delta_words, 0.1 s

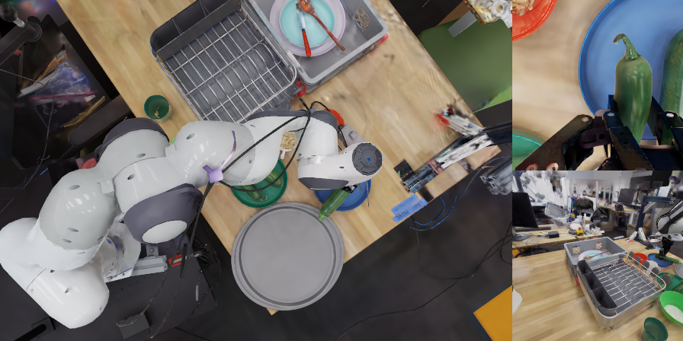R 221 1080 51, -3 100 -6, 73 -2 -68, 31. Camera 1140, 0 100 7, 100 0 0

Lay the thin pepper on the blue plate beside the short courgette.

R right 11 down 36 away 12 tipaway 1 cw 2 close 31
